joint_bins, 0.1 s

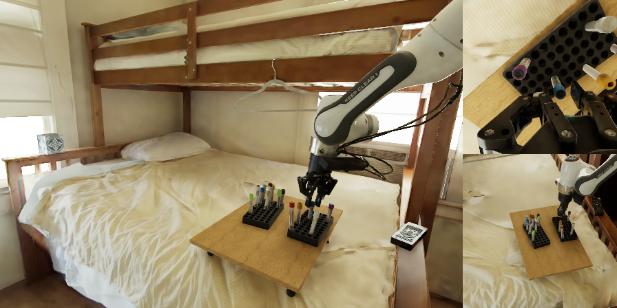R joints -25 9 10 -127 2 141 12, 545 -134 289, 7 4 -100, 47 88 7, 34. Camera 194 599 617, 69 -69 -22, -70 -71 3

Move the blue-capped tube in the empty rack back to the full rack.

129 127 128 127 126 128 130 0
